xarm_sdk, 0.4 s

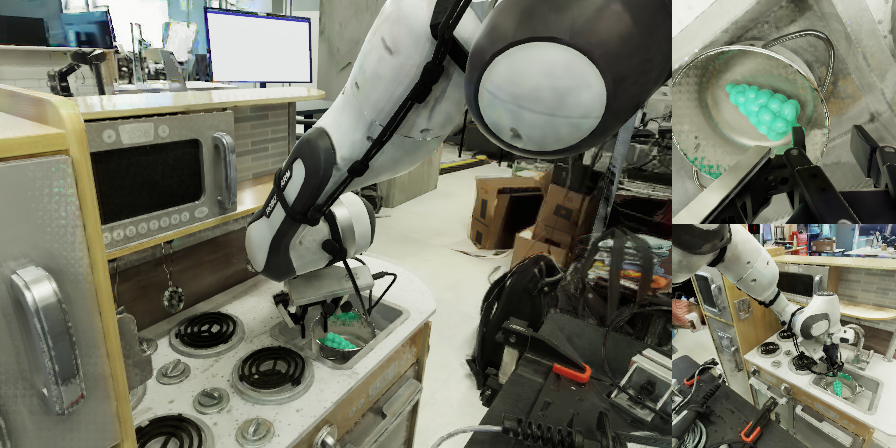R 708 -124 10, 7 -15 -99, 49 87 -9, 36. Camera 233 397 496, 59 -72 -36, -76 -65 4
arm.set_servo_cartesian([708.3, -124.4, 9.7, -174.5, 7.7, 151.3])
arm.set_gripper_position(363)

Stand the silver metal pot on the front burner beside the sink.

arm.set_servo_cartesian([710.0, -124.6, -7.7, -175.3, 7.9, 150.8])
